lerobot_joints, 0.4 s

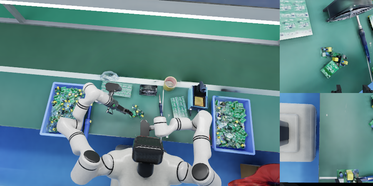R joints 65 106 -129 -112 -117 -113 186, 203 -92 69, 5 -11 -99, 100 6 4, 37. L joints -37 -90 89 92 97 106 -204, 278 120 129, -12 -51 -85, -24 -82 52, 48. Camera 79 38 1166, 31 2 -95, 9 -100 1
{"right_j1.pos": 64.7, "right_j2.pos": 106.1, "right_j3.pos": -129.1, "right_j4.pos": -112.5, "right_j5.pos": -116.5, "right_j6.pos": -113.4, "right_j7.pos": 185.7, "right_grip.pos": 59, "left_j1.pos": -36.9, "left_j2.pos": -90.0, "left_j3.pos": 88.7, "left_j4.pos": 92.2, "left_j5.pos": 96.9, "left_j6.pos": 105.9, "left_j7.pos": -204.5, "left_grip.pos": 78}

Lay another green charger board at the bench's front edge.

{"right_j1.pos": 70.9, "right_j2.pos": 114.1, "right_j3.pos": -140.6, "right_j4.pos": -98.4, "right_j5.pos": -116.6, "right_j6.pos": -108.4, "right_j7.pos": 192.4, "right_grip.pos": 0, "left_j1.pos": -48.3, "left_j2.pos": -89.5, "left_j3.pos": 101.2, "left_j4.pos": 91.9, "left_j5.pos": 104.5, "left_j6.pos": 106.6, "left_j7.pos": -174.8, "left_grip.pos": 78}
